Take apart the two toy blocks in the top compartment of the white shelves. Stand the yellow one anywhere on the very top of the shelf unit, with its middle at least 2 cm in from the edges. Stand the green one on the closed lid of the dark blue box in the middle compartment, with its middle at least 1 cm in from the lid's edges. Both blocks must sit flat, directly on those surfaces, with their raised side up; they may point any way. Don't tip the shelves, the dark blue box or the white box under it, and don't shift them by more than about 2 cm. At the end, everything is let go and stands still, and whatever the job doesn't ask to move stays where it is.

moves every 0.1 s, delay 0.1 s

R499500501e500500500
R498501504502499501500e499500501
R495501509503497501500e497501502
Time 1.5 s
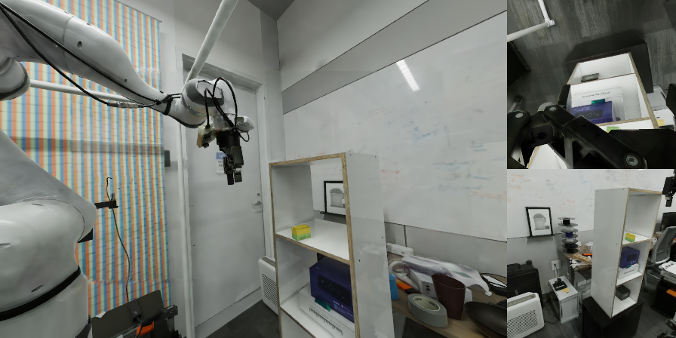C498 R483513370506599489462512592088e381443308

R492502516506495502500e495501504
R490503523508493503500e492501506
R489503528511492503500e489502509
R488503532513491502500e486503511
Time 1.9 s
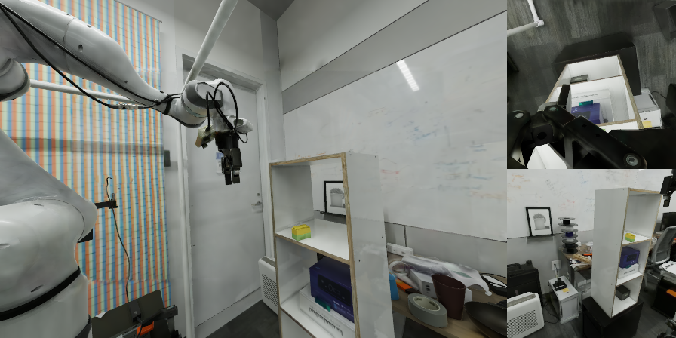C498 R479513377502600497456503590088e380443309

R488503535515490502500e483504513
R487502538516489501500e480505514
R488501540518488500500e478506515
R489500542519488498500e477507517
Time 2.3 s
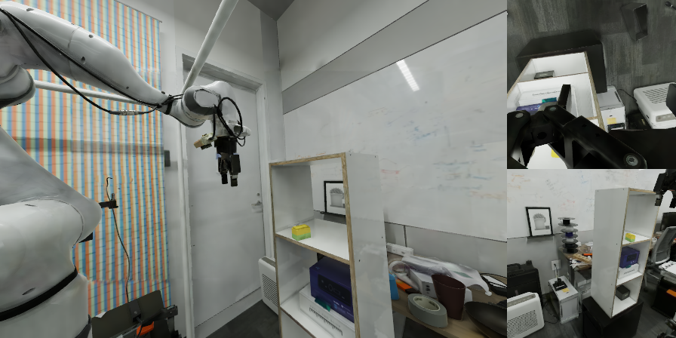C498 R476514389497599512447489584088e378444313

R491500542520488497500e476508519
R494500542520489495500e475509521
R498500542521490494500e475509524
R503500541521491492500e475510526
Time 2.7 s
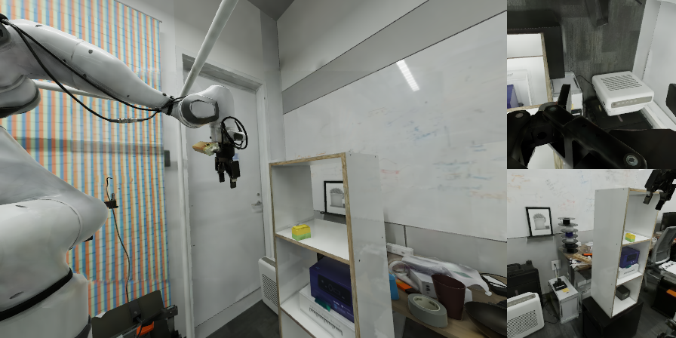C498 R472514403495595532438472573088e374445318

R508500538521493490500e476511528
R514501534521495488500e477512530
R519503530520497486500e478513532
R525504524518499484500e479514534
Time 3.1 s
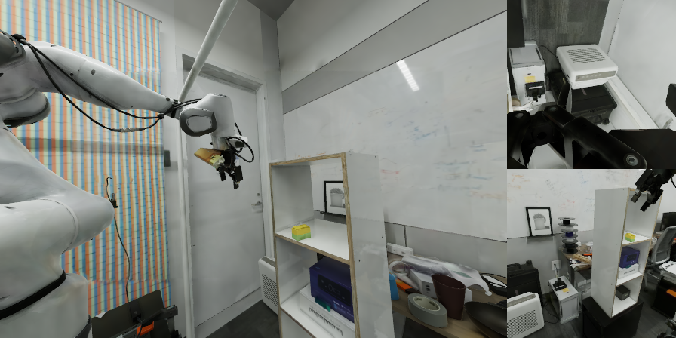C498 R474515417498585553430461560088e369447326

R530506518516501483500e481515536
R535508512515503482500e483516537
R540511505513505481500e485516538
R544514498511508480500e487517539
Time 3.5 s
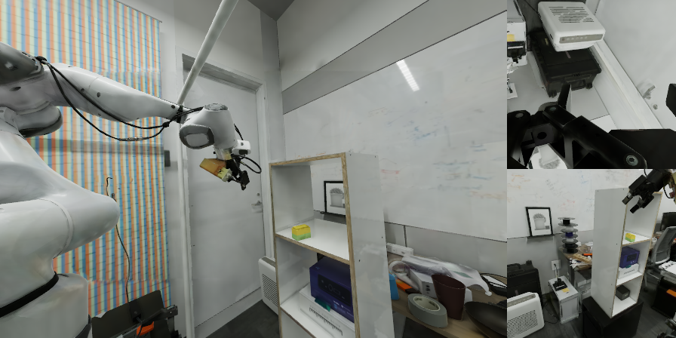C498 R483517423510573568425461554088e367450335

R546516490508510479500e489518539
R547518483506511479500e491518539
R546520476504512480500e492519538
R546522470502514481500e495519538
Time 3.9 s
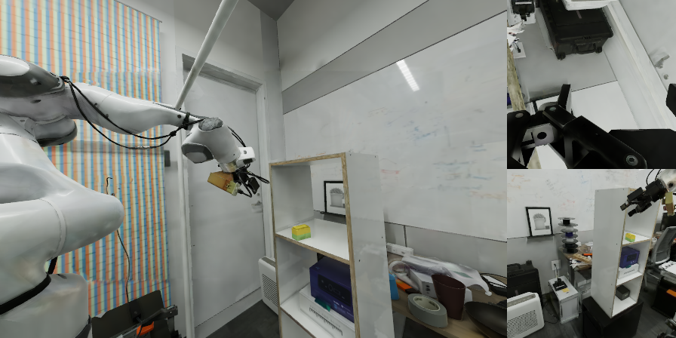C498 R495522421529562573424468557088e366453345

R545524464499515481500e497519537
R542525460497515482500e498519536
R539525457496515484500e500519534
R535525455495515485500e501519533
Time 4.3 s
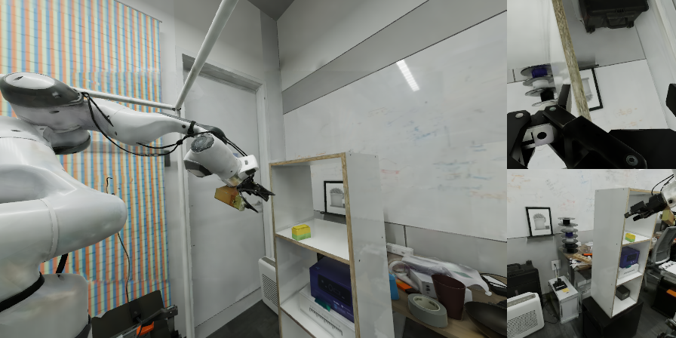C498 R508531411549555568430479568088e367457354

R532524453494515486500e502518531
R527523454493514488500e502517528
R523522456493513489500e503516526
R520519459493512491500e503515523
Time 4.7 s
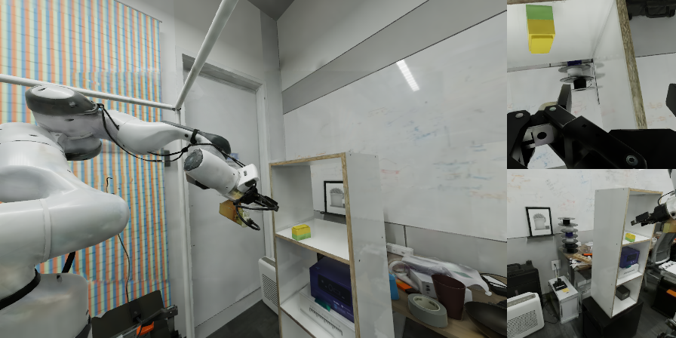C498 R516539397565552556439490579088e369460361

R516516463493511492500e502514521
R513513469493509493500e502513518
R510509475494507494500e501511515
R508506483495505495500e500509512
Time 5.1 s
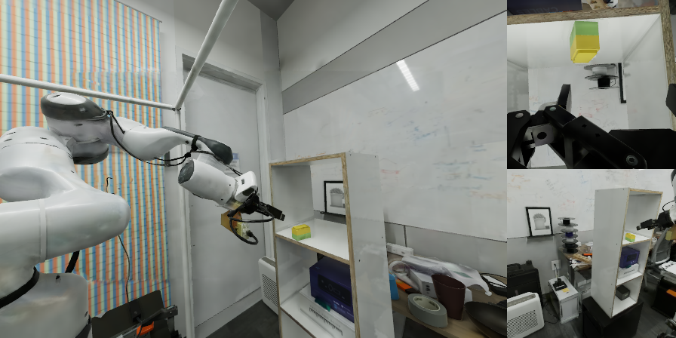C498 R519544389571551549445496583088e370462365

R506502488497504497500e499508509
R505500493497503497500
R504499495498502498500
R504499495498502498500
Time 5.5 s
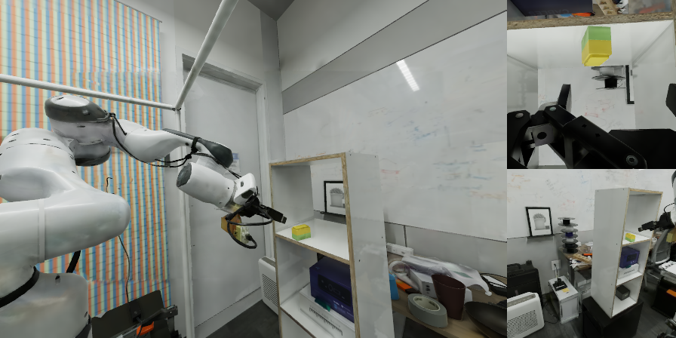C498 R519544387572551547446497584088e370463366

R504499495498502498500
R504499496498501498500
R503499498
R502499500
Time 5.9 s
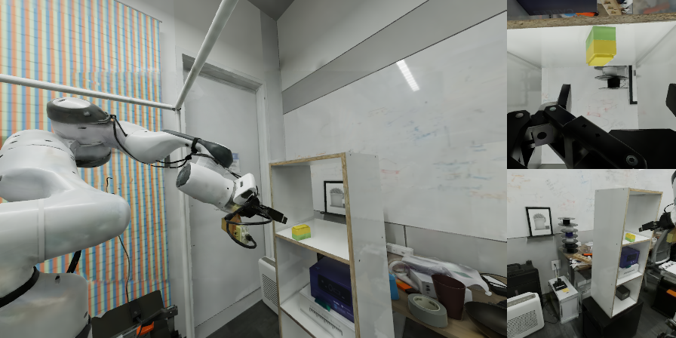C498 R520544386573550545448500585088e370464367

hold
hold
hold
hold
